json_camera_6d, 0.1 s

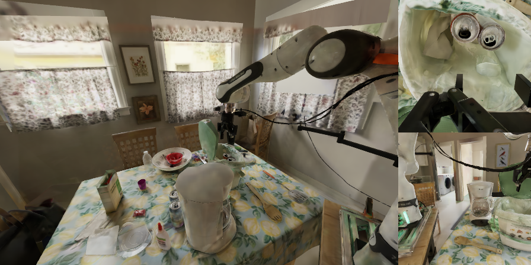R 166 43 851, -3 98 22, 59 19 -78, 66. Camera 662, -7 -93 -36
{"arm": {"position": [0.166, 0.043, 0.851], "rotation": [0.804, -0.108, 0.584, 0.593, 0.190, -0.782], "gripper": 0.066}}

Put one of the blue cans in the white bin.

{"arm": {"position": [0.183, 0.028, 0.775], "rotation": [0.723, -0.148, 0.675, 0.691, 0.148, -0.708], "gripper": 0.084}}
